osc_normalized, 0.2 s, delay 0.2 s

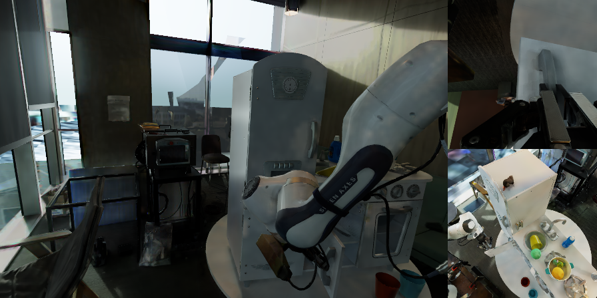R 451 -24 -177, -16 -68 -72, 98 -21 -2, 15. Camera 53 493 282, 88 -42 -21, -42 -91 3

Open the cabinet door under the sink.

[0.023, 0.030, 0.000, 0.003, 0.001, -0.022, 1.00]
